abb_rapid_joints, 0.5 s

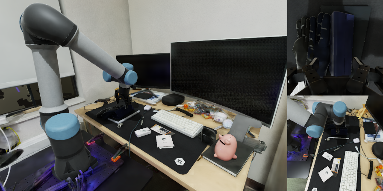R joints -195 -84 124 -126 -73 -14, 463 90 105, 1 31 -95, -4 -95 -31, 70. Camera -249 -547 506, 80 50 -34, 51 -86 -6
MoveAbsJ [-195.1,-84.1,124.4,-126.0,-72.6,-13.6], vmax, fine, tool0;
g_MoveTo 70.0;

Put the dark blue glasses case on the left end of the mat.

MoveAbsJ [-195.0,-77.6,126.9,-135.0,-72.6,-13.5], vmax, fine, tool0;
g_MoveTo 70.2;
